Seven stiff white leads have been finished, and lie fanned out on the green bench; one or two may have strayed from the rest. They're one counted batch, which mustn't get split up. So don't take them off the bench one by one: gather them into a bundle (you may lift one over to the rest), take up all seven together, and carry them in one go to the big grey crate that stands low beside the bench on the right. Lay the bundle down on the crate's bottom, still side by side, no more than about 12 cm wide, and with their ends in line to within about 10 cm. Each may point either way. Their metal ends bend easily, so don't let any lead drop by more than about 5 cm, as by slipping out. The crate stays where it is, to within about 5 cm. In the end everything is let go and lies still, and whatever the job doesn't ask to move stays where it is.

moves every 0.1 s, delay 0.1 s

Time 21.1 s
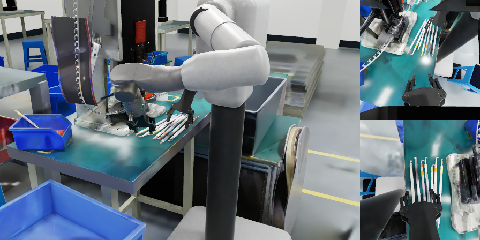C522 R499636568464583458412483544072e586596641 L473620518509577563599501485043e539547448

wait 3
R500502500
R500503500
R500503500
R500503500
R500503500e507501493
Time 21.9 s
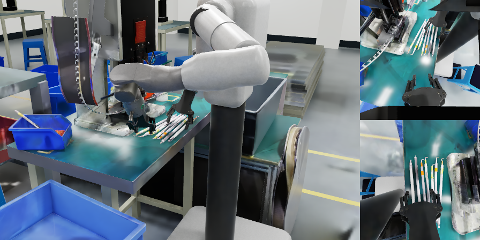C522 R499637568464583458412483544072e587596640 L473620518509577563599501485043e539547448

R500503500e507501492
R501503499
R501503500
R500500500
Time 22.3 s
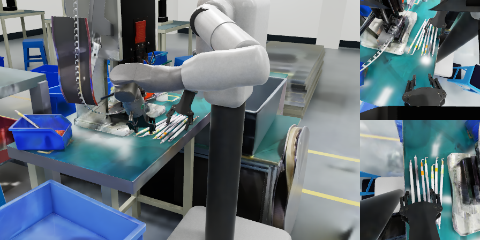C522 R498638568463583458412483544072e588596638 L473620518509577563599501485043e539547448

hold
hold
hold
hold
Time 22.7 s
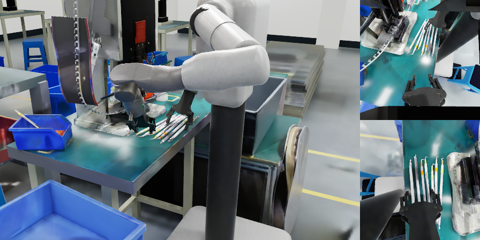C522 R498638568463583458412483544072e588596638 L473620518509577563599501485043e539547448

R497500501
R494500503501501500500
R488500508502503499500
R484500511503503499500
R480499513504504499500
